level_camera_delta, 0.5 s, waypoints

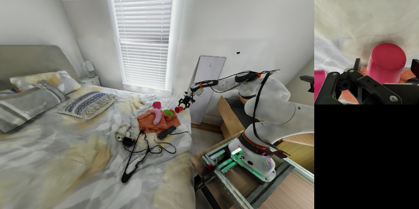R 315 661 913, -51 79 -34, 55 0 -83, 89. Camera 693, 2 56 83, 100 -3 0

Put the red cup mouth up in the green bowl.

R491456491524500461501
